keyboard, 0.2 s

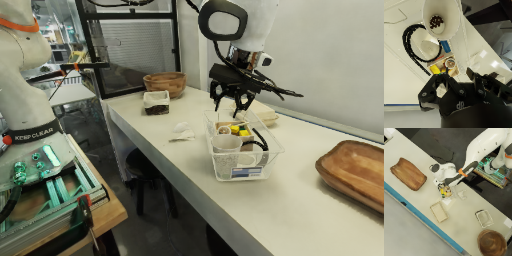R 101 245 603, -19 95 26, -89 -28 37, 60. Camera 406, -2 45 89, 100 6 0

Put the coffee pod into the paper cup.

> d1 f6 s1 x1
